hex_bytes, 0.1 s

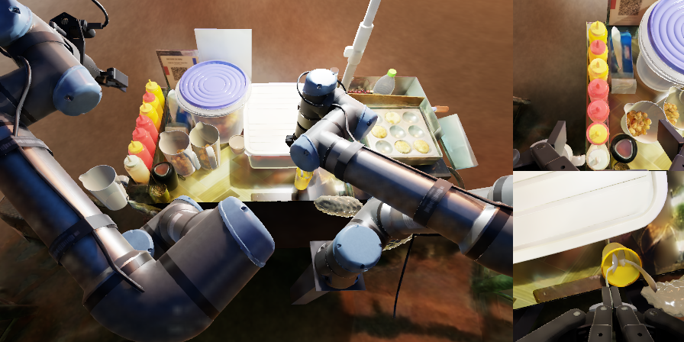R 166 741 509, 2 100 -1, 98 -2 -21, 2. L -390 504 557, -1 87 49, 100 0 3, 87. Camera 936, 1 86 52, 100 -2 0

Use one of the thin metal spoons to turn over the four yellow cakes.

7FA80586A800800800FFE80080080080080080000D
